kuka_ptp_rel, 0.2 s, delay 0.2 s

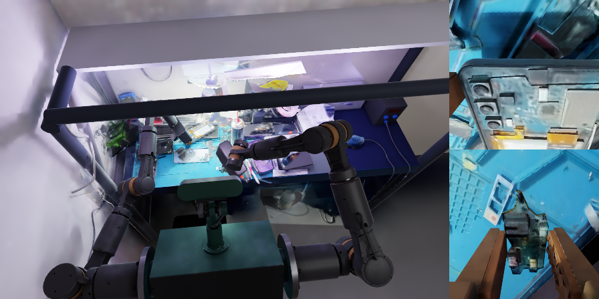R joints 64 102 126 86 131 -28 -52, 443 -57 63, 22 19 -96, -84 -46 -28, 18. L joints -29 108 55 23 25 -95 54, 642 115 38, 13 -23 -97, 87 50 0, 71. Camera -122 -24 1111, 53 -3 -85, -9 -100 -2

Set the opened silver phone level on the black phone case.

R: GRIP(13.8)
L: PTP_REL {A1 -0.07, A2 -0.12, A3 -0.04, A4 -0.33, A5 0.00, A6 0.16, A7 -0.02}
L: GRIP(30.5)
